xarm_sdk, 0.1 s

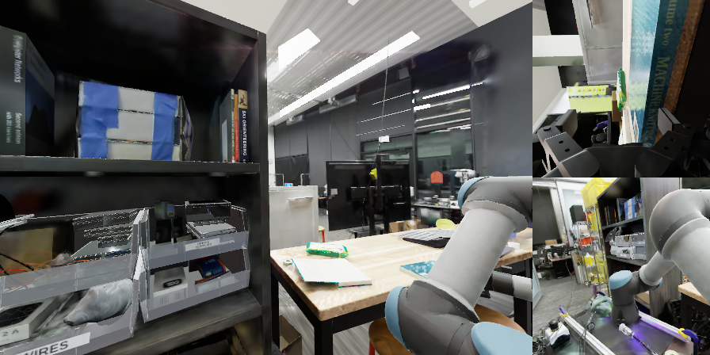R 282 -613 53, 98 19 -4, -4 1 -100, 85. Camera -71 473 459, 89 -45 2, -45 -89 -1
arm.set_servo_cartesian([282.3, -613.1, 53.1, -92.1, 1.0, -78.8])
arm.set_gripper_position(848)

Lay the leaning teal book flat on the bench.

arm.set_servo_cartesian([301.3, -616.9, 63.2, -92.3, 0.5, -78.8])
arm.set_gripper_position(846)
